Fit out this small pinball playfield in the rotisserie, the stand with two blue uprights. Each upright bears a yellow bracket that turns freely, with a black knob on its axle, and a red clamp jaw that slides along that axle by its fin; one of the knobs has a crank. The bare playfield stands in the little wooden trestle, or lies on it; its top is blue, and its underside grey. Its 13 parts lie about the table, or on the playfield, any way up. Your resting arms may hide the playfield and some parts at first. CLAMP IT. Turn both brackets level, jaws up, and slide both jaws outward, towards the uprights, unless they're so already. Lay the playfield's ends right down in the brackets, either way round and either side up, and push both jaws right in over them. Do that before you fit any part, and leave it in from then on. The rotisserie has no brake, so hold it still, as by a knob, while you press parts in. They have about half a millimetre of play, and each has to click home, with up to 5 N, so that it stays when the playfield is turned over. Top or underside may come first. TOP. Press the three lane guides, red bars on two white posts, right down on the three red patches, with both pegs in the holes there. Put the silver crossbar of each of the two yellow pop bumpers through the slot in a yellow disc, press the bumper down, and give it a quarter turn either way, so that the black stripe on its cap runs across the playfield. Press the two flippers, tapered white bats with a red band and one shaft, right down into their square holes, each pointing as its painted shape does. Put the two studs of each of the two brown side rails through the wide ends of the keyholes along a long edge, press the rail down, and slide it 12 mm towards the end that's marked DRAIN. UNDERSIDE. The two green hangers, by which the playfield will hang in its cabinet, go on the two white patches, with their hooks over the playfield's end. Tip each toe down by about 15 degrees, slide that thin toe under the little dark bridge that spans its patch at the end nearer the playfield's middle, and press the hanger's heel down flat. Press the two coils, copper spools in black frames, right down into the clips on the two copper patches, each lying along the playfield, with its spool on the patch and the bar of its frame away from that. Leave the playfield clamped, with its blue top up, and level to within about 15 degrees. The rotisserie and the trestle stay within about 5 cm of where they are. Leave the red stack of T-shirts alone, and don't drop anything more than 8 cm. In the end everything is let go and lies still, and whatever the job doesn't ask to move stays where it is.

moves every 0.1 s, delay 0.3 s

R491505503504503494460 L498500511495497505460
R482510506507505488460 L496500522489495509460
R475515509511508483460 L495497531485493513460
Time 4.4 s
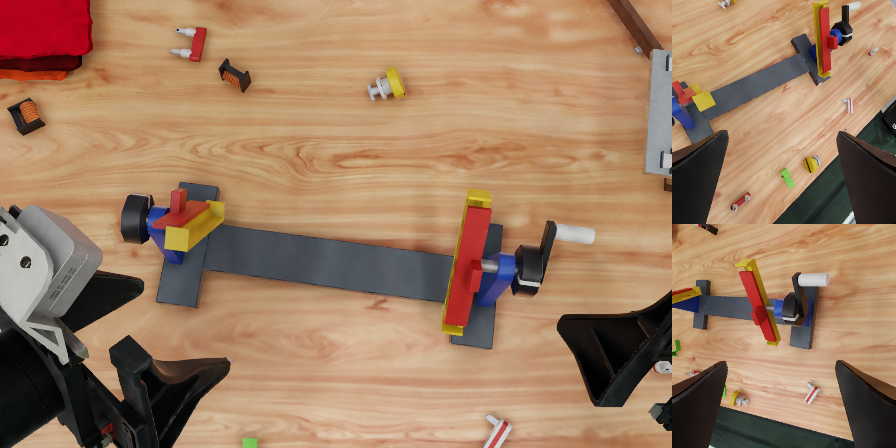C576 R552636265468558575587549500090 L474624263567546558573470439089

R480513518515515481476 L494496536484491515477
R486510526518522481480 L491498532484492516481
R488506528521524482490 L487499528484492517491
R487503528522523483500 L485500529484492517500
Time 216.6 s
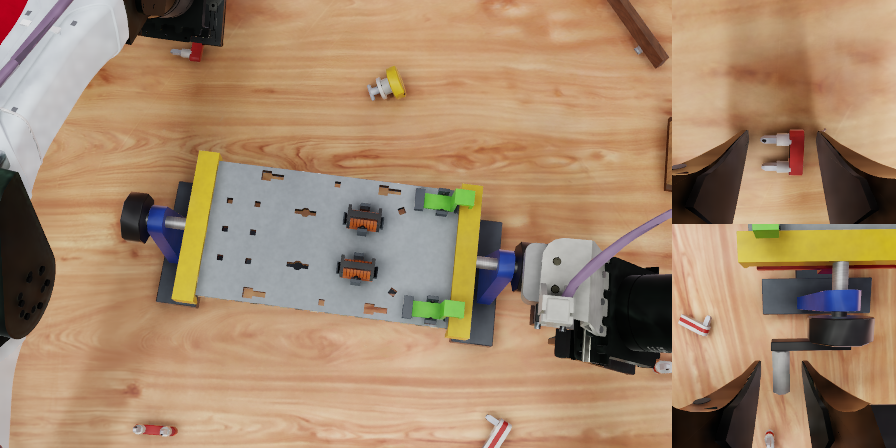C576 R547663267436576509513499599027 L458687353507587549599500485045

R500499500500500500495 L500499500500500500467
R500499500500500500495 L500499500500500500467
R500499500500500500504
hold
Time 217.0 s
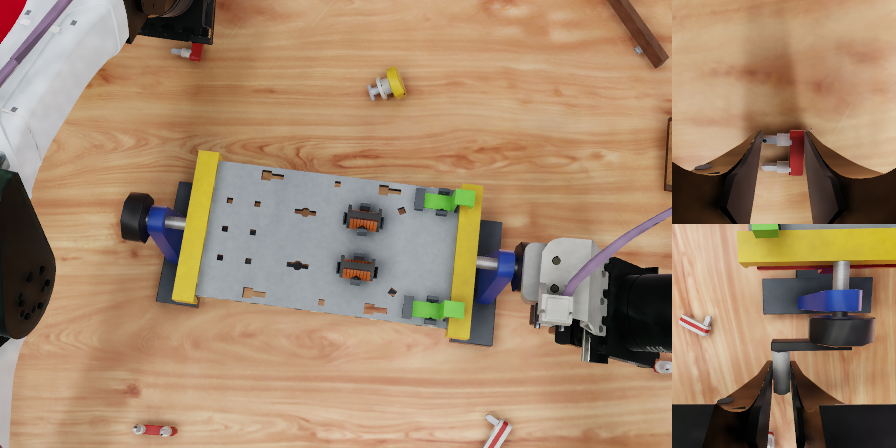C576 R547664267436576509513500599013 L458686353507587549599500485034

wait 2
R501487504
R501475507
R503468517
R504465526
R505473535503499501500
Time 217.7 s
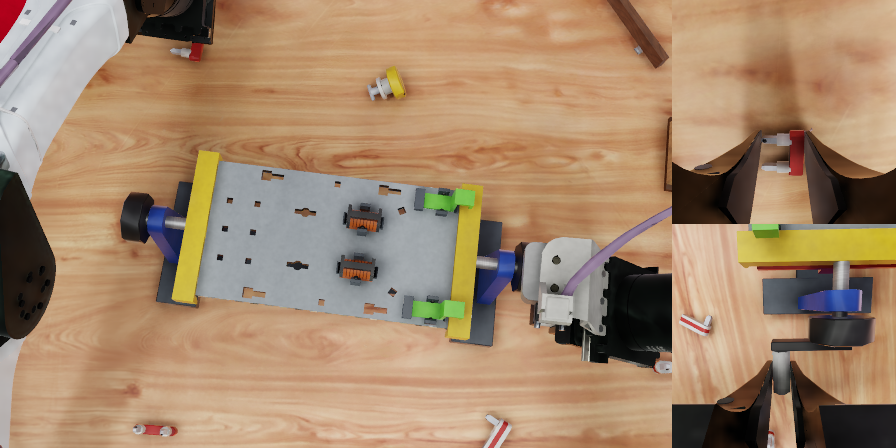C576 R547661267436577507513502599013 L458686353507587549599500485034

R506481542505499502500
R506494546507499502500
R506503548509499502500
R506508543510499501500
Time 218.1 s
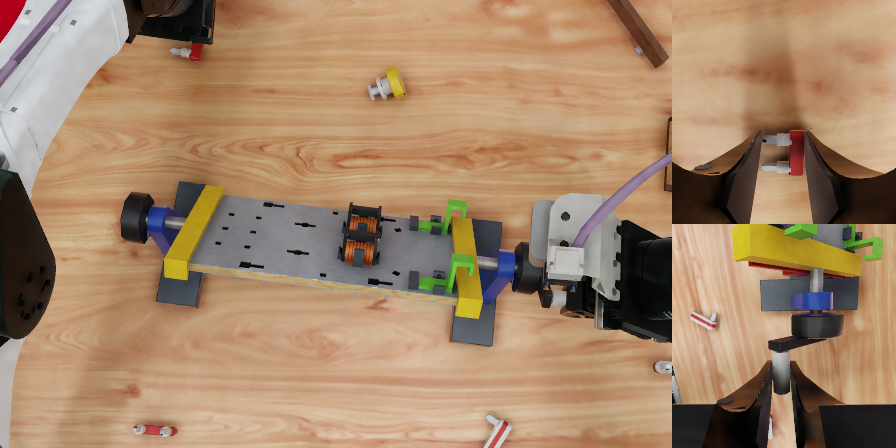C576 R547654273437578502514508599013 L458686353507587549599500485034

R505516538510498501500
R503520529507498500500
R502520519504498500500
R501514511
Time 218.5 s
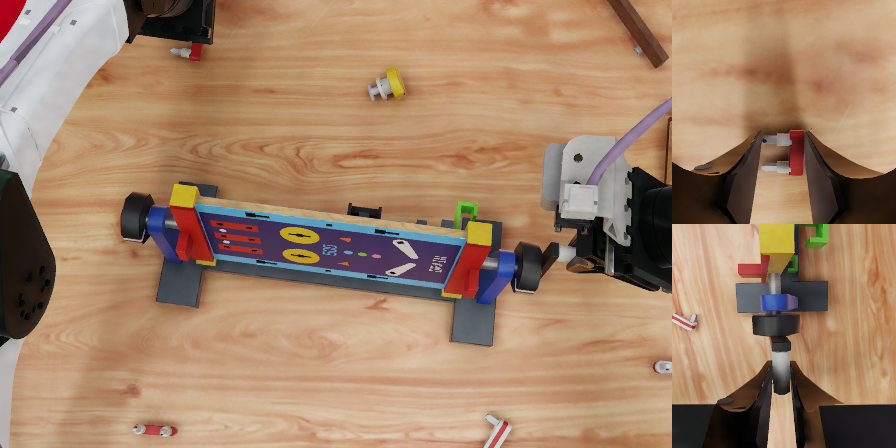C576 R549654282436577507514503599013 L458686353507587549599500485034

R501512507
R501511505
R501513505
R501512504
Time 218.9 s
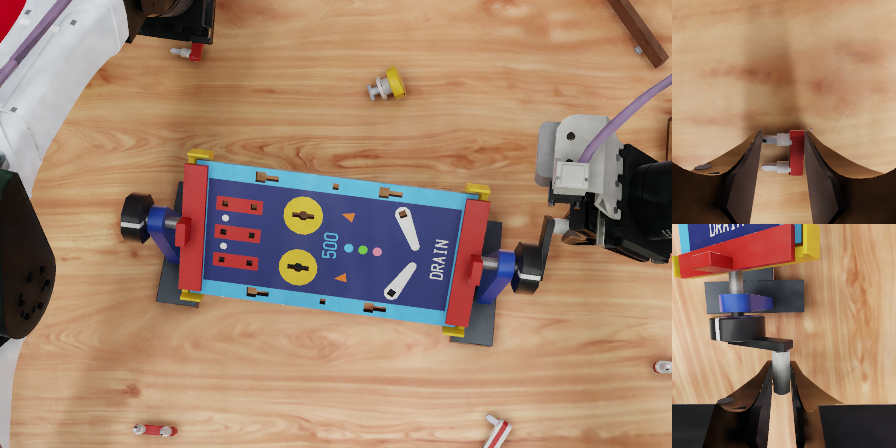C576 R549658287437577508514501599013 L458686353507587549599500485034

R500513503
R500513502
R500512502
R500509501
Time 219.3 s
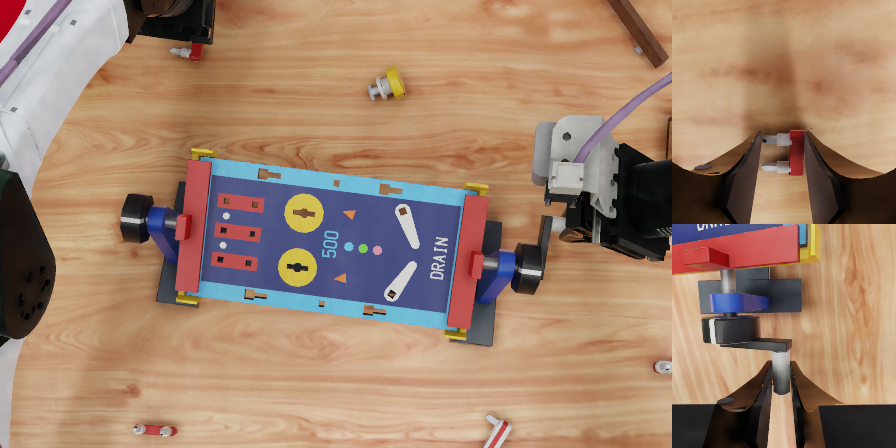C576 R549661288437577508513500599013 L458686353507587549599500485034

R500507501
R500505500
R500505500
R499505500
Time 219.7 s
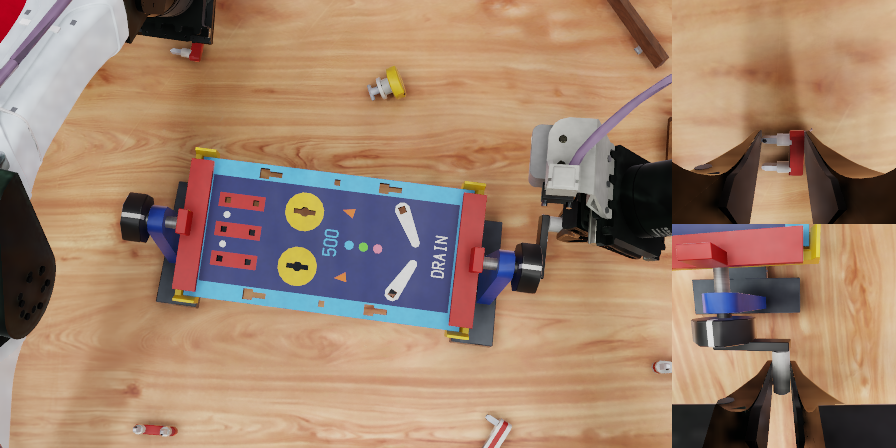C576 R549662288437577508513500599013 L458686353507587549599500485034

R499504500
R499502500
hold
hold
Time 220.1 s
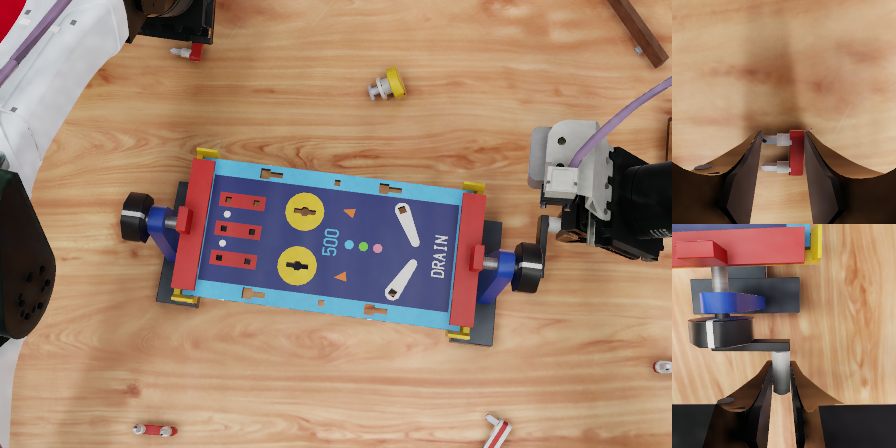C576 R549663288437577509513500599013 L458686353507587549599500485034

hold
hold
hold
hold
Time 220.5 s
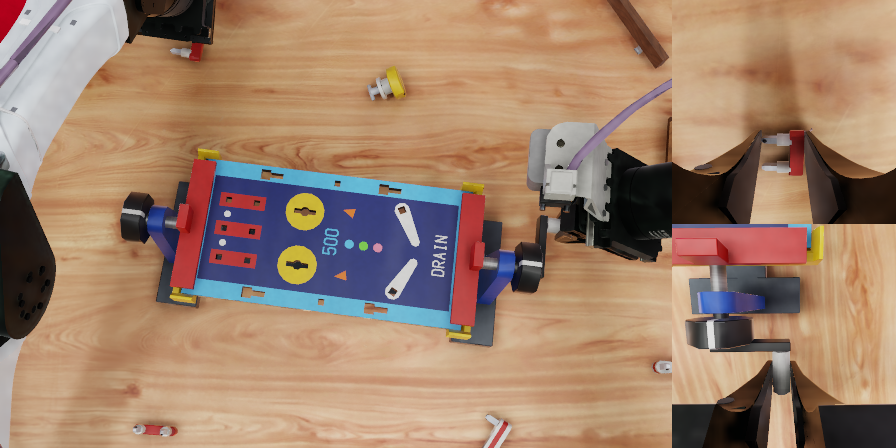C576 R549664288437577508512500599013 L458686353507587549599500485034

hold
hold
hold
L500486500
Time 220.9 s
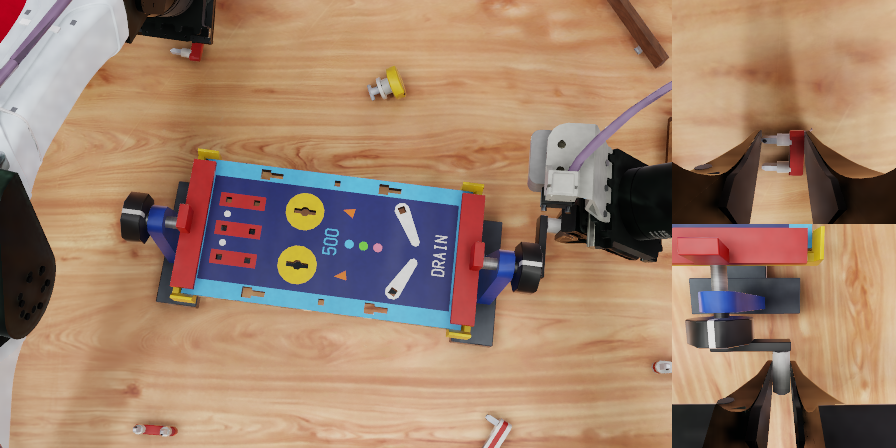C576 R549664288436577508512499599013 L458686353507587549599500485034

L500473499
L506460494
L511454487500502500490
L522464475498504500490
L530470467499505500490
L536473465500505500490
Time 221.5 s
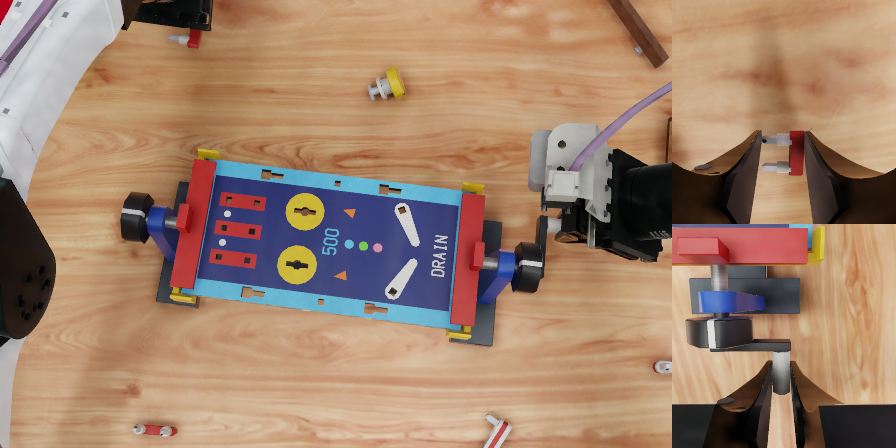C576 R549664288436577508512499599013 L460679353508587549599500484034

L525481472500503500490
L524486476501502499490
L522491476501501499490
L525493471500501499490
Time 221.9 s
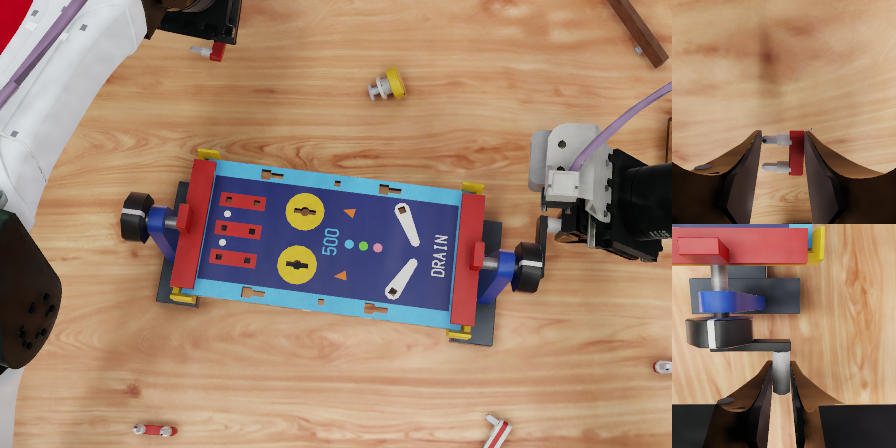C576 R549664288436577508512499599013 L472672344512587548597501475034

L520489481
L527484482504501497490
L530483480504502497490
L530486476503501498490
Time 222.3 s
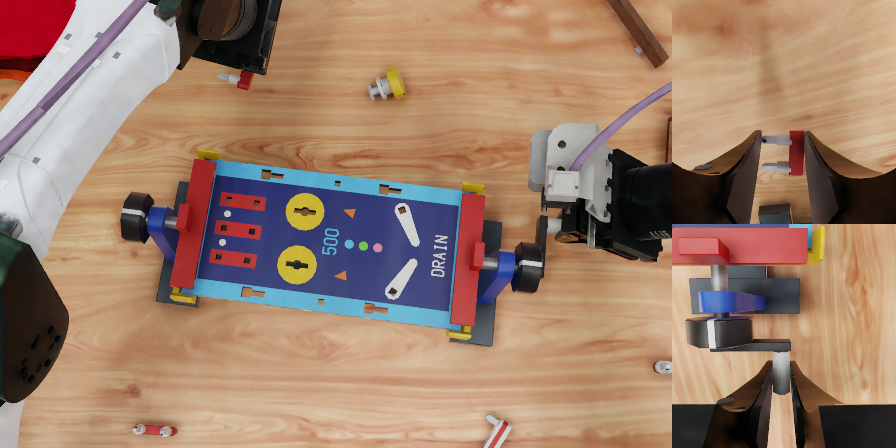C576 R549664288436577508512499599013 L479673336513589545596501470034

L523487481503500498490
L518496485503499497490
L511504490503498497490
L507509493502498498490
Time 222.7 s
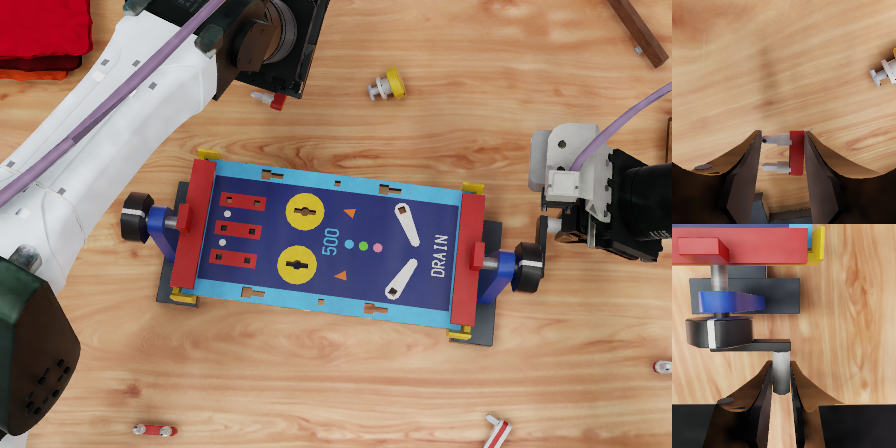C576 R549664288436577508512499599013 L488672331515588545594502466034

L505505498503497498490
L503503501503497497490
L502505502503497497490
L501507500502497498490
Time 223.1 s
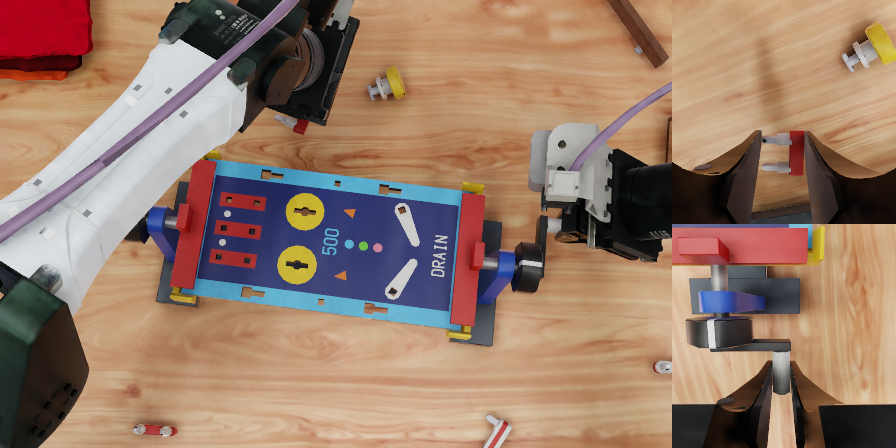C576 R549664288436577508512499599013 L491675327516588544593501464034

L501507500502497498490
L501507501502497498490
L500509500502497498490
L500509500501497499490
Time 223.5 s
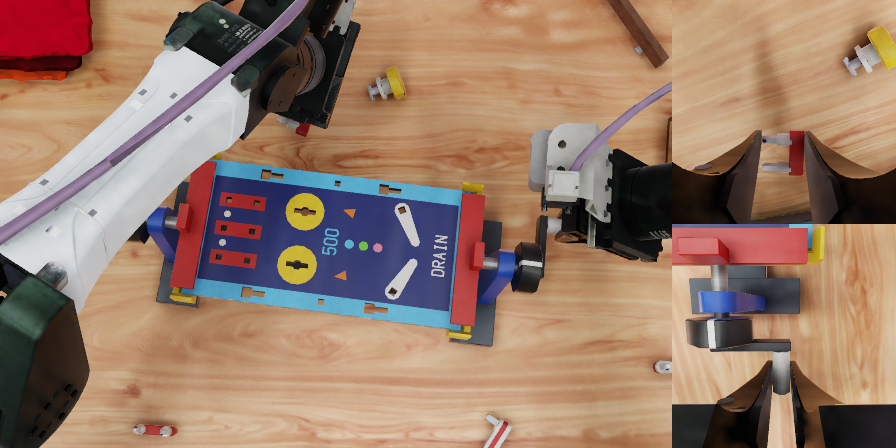C576 R549664288436577508512499599013 L491677327516588546593501464034

L500507500501497499490
L500504500501497499490
L500504500501497499490
L500505499
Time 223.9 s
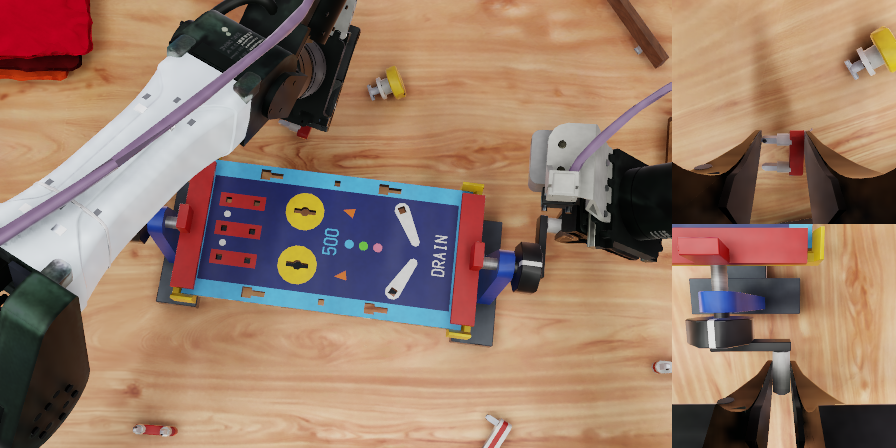C576 R549664288436577508512499599013 L491679328516587546594501465034

L499505499
L499505498
L498504498
L499502499
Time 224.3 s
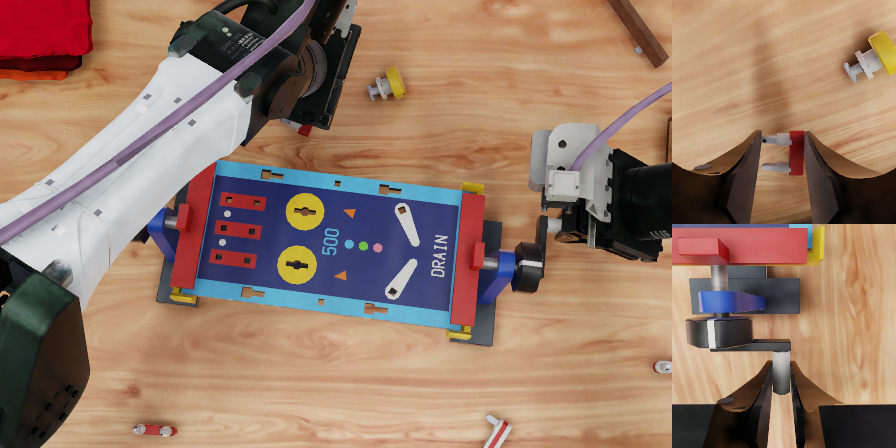C576 R549664288436577508512499599013 L492679328516587547594501465034

hold
L501497501
L500497501
L500497500
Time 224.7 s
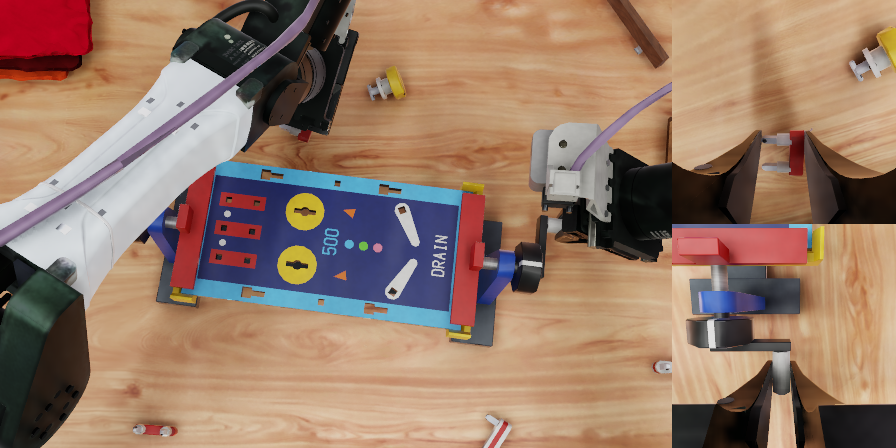C576 R549663288436576508512500599013 L491681327516587547594501467034

L500498499
L500498500
L500498499
L500497500
L500498500
L500502500
L500506500
L500506500
L500508501
L501508502
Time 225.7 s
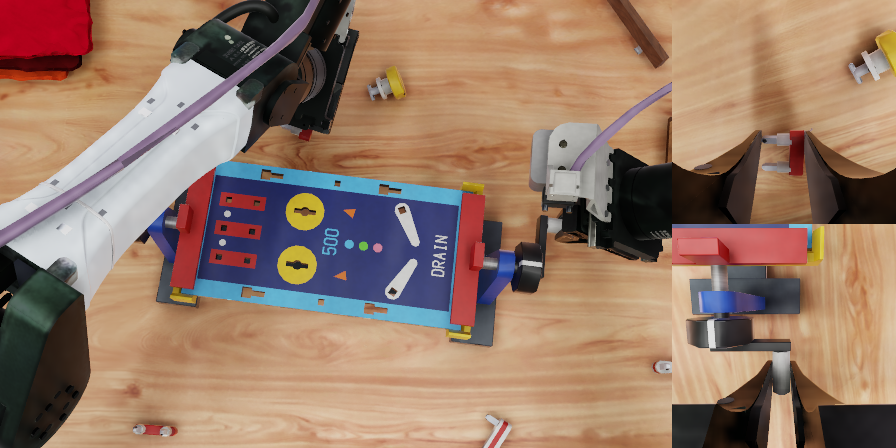C576 R549663288436576508512500599013 L491681327516587547595501467034

L501509502
L501511501
L501512501
L500512501
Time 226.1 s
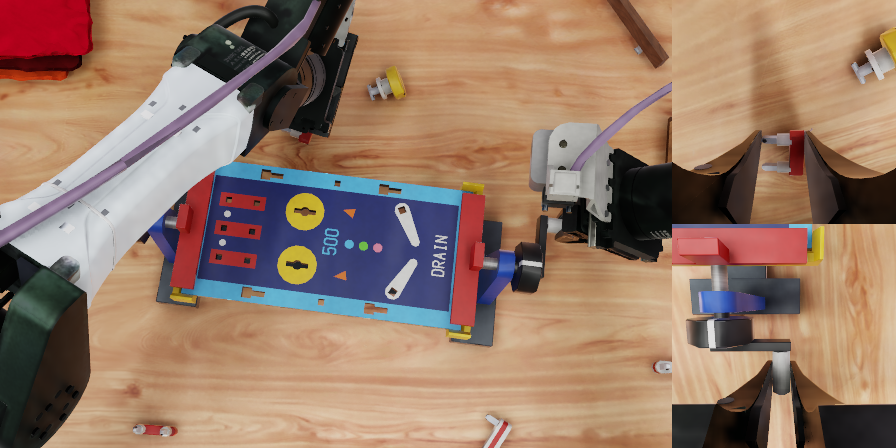C576 R549663288436576508512500599013 L491682327516587548595501467034

L500513501
L500512501
L500511501
L500510500
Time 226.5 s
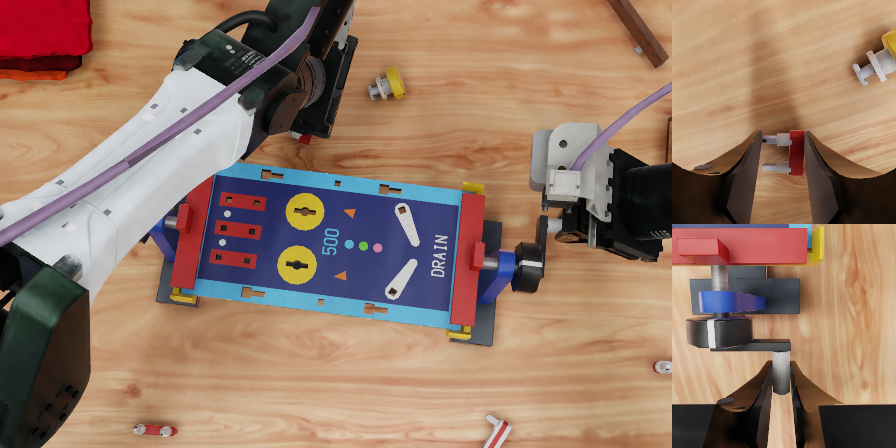C576 R549663288436576508512500599013 L491683328516586548595500467034

L500510500
L500511500
L499510500
L499510500
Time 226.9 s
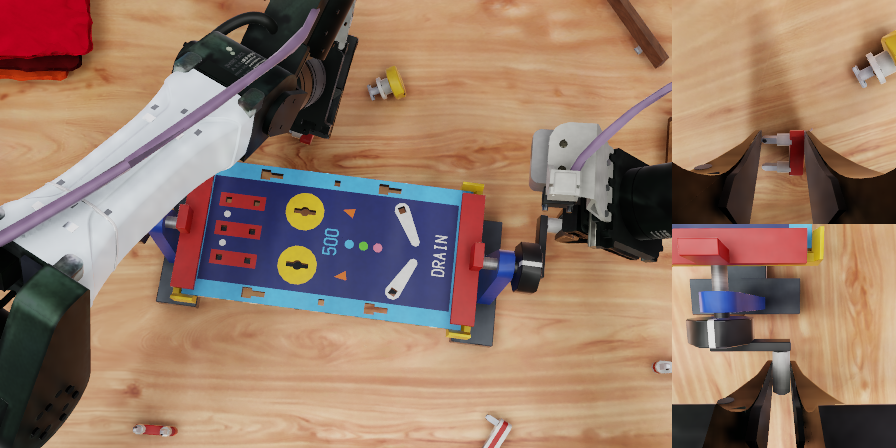C576 R549663288436576508512500599013 L492683328517586549595500467034

L499510499
L499510499
L499510499
L499508499
L499505499
hold
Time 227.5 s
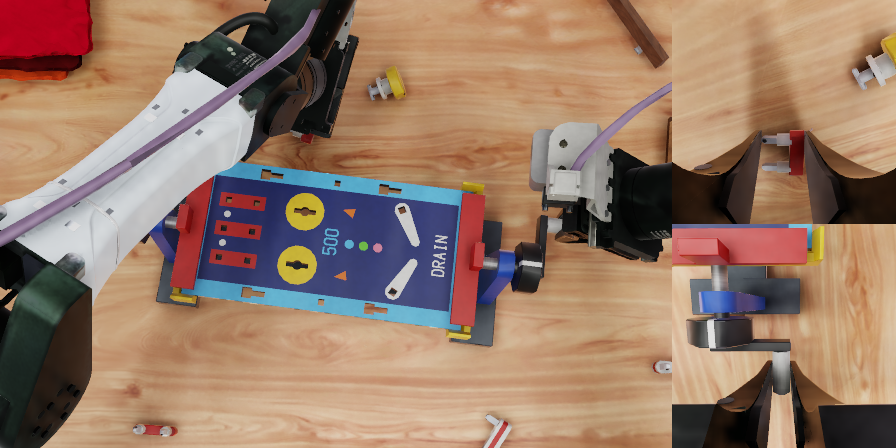C576 R549663288436576508512500599013 L492685328516586548595500467034

L500497500
L500498500
L500497500
L500498500
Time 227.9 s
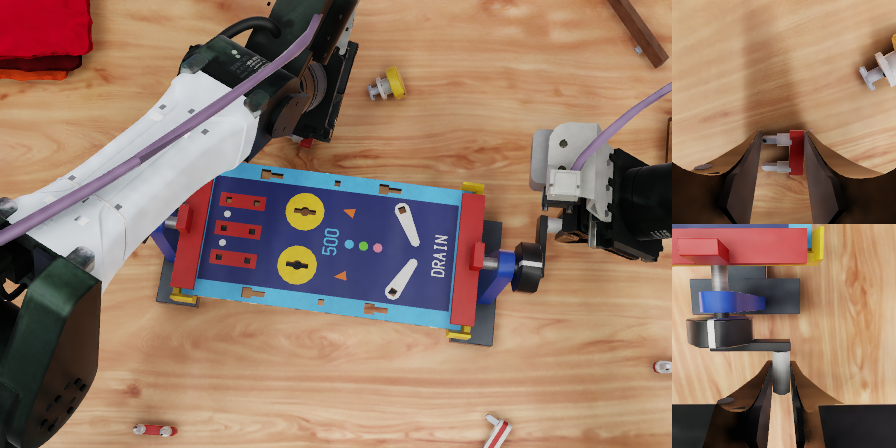C576 R549663288436576508512500599013 L491686328516587547595501467034

L500498500
L500498500
L500498500
L500498500
L500498500
L500498500500501499522
R501501501 L500498500500501499522
R501501501500500500519 L499484497500501499521
R500501500500500500519 L499469494
R510490499500500499516 L501455493502504498500
R522479497 L503441492503507496500
R529470501498502499500 L509442497507512493500
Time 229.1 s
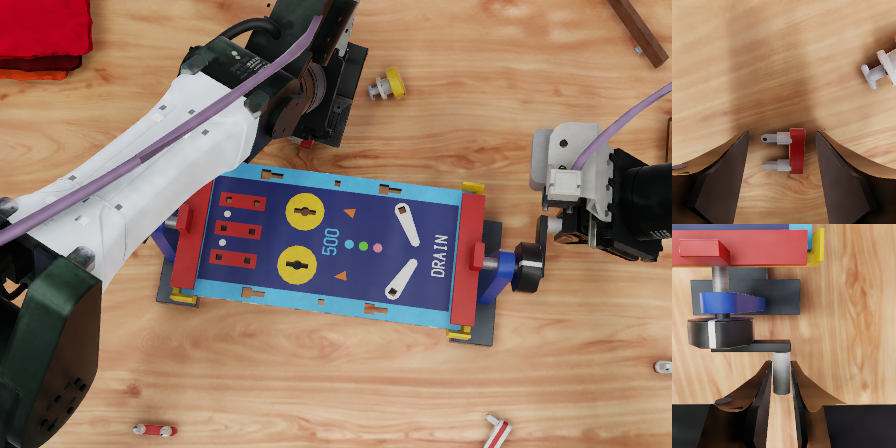C576 R549663288435575508512500599030 L491686327515587546594501467055

R532466503495504501500 L515450501509517491500
R520478508488506505500 L519464504509521490500
R508493512481508509500 L521477505509524490500
R497506515476510512500 L523484506510525489500
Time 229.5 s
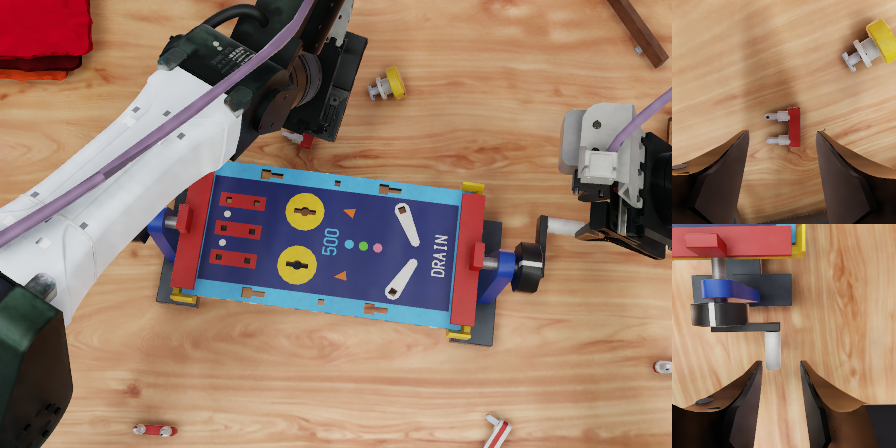C576 R556652292434574512516498599031 L493672326524583550591499459055

R493509517474512513500 L523483508511525488500
R493505520475514513500 L523481511513525487500
R493502523475515513500 L523478514514525486500
R493502523475516513500 L524481514514525485500
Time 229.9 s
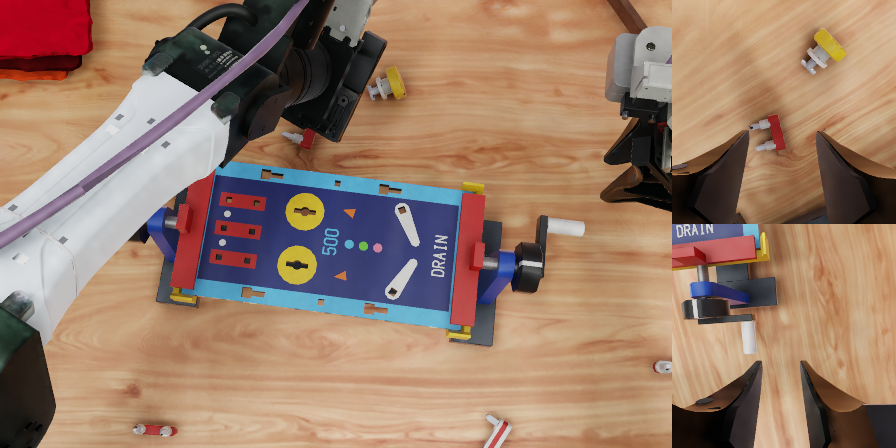C576 R555651300427568505522517596031 L498673326540579547580495440055

R493503523474516513500 L524485512514526485500
R492503522474516514518 L524493511513526486500
R492502523474516514518 L524501510512526486500
R492501524474516514513 L524509510512526487500
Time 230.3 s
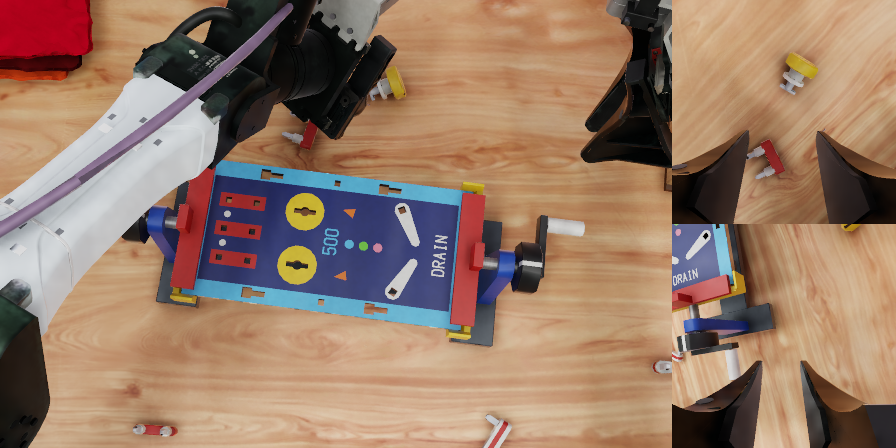C576 R552651310419559502530538587033 L504669329558568545565495424055

R493501525473515514500 L523517508510526488500
R493501525473515514500 L522519507510527488500
R493502525473515514500 L522516507510527488500
R496503514478512510500 L518505507509521489500
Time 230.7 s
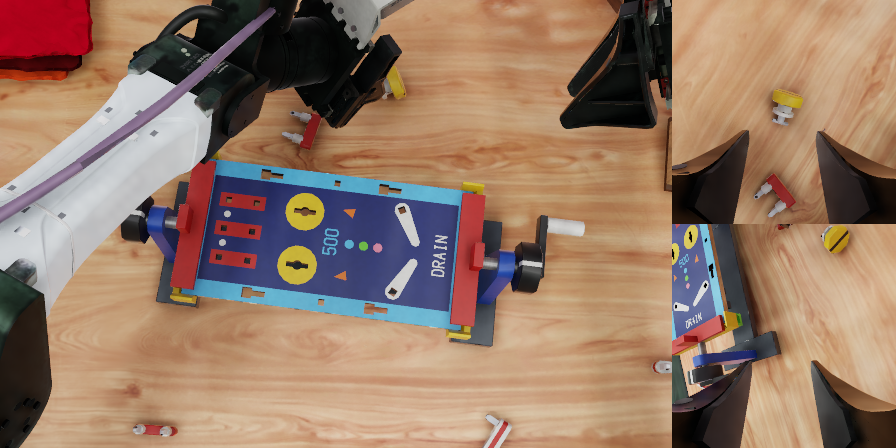C576 R549651320412548503535558574048 L509672332573557537547497412055

R496501514480511509500 L514494508508514491500
R497500514481510509500 L510487506506509493500
R498500518483510508500 L508485506505506494500
R499505512486508506500 L506488506504504495500
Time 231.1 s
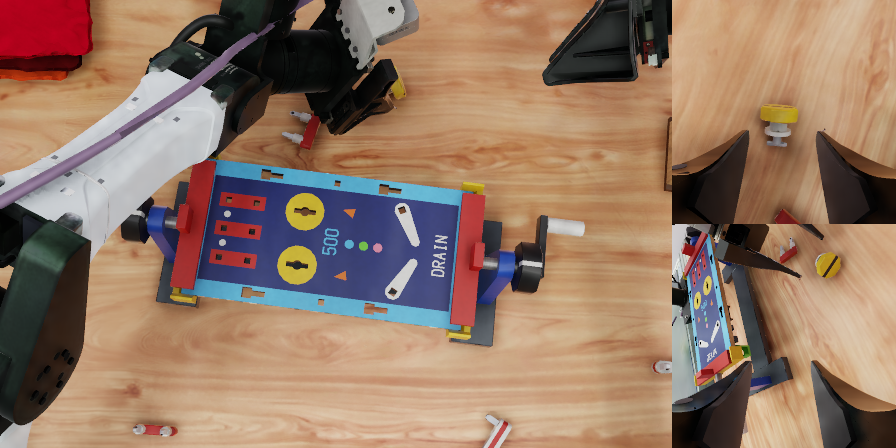C576 R547652325409540504535573559048 L512678332581552527532498405055

R500507508486507505500 L504491505503503496500
R501505509489506504500 L503494505502503497500
R501506511490506504500 L501497504
R501509513491506504500 L500502502
